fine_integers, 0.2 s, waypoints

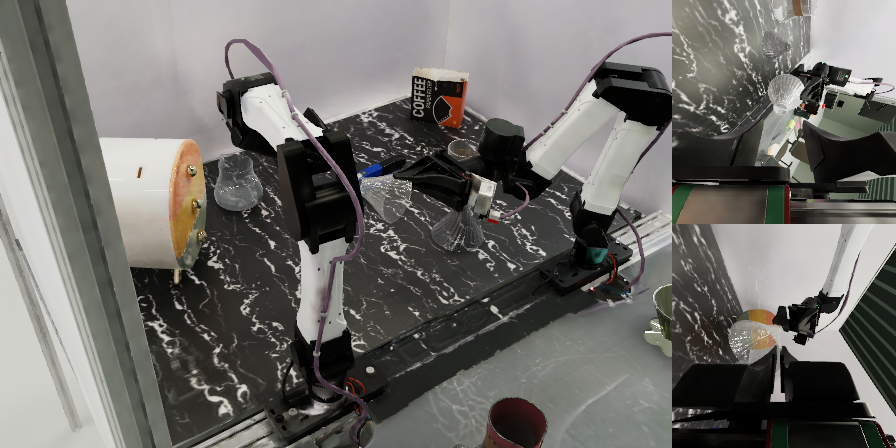R 180 32 234, -1 99 11, -1 -11 99, 5. L 230 136 262, -2 -83 -56, -17 -55 82, 60. Camera -616 690 938, 66 -43 -62, -54 -84 0
17962,3238,23408,256,-20885,-23427,535,22967,13580,26247,21591,-1963,805,5963

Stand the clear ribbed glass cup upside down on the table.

18657,2891,25113,797,-20582,-24559,0,22853,13205,27111,21183,-2021,1001,6007
